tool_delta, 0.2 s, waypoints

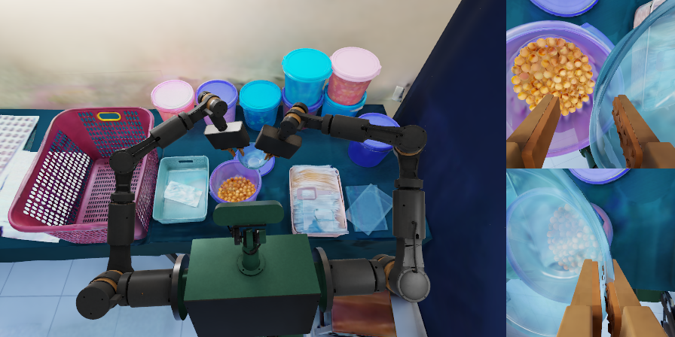R 44 865 609, -31 95 5, 94 32 -16, 2. L -70 869 631, 30 95 -6, 94 -31 -15, 30. Camera 1153, -1 84 54, 100 1 0

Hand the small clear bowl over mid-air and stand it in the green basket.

R501503501500500500498 L500500500500500500470
